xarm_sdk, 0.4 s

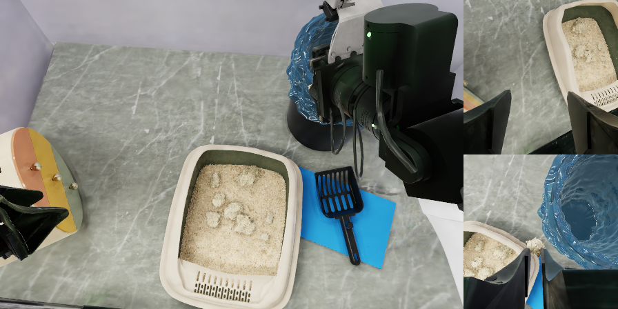R 428 -120 349, 75 28 -61, 38 -92 5, 13. L 227 281 308, 73 -47 -50, -38 -88 27, 59. Camera 156 -5 770, 34 3 -94, 8 -100 0
right.set_servo_cartesian([428.1, -119.6, 348.7, 175.3, -52.6, 26.2])
right.set_gripper_position(127)
left.set_servo_cartesian([226.6, 280.6, 308.5, 151.9, -55.7, 0.4])
left.set_gripper_position(584)

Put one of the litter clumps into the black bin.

right.set_servo_cartesian([468.5, -163.4, 364.4, 178.6, -58.4, 13.0])
right.set_gripper_position(0)
left.set_servo_cartesian([226.7, 280.7, 308.7, 152.0, -55.7, 0.3])
left.set_gripper_position(591)
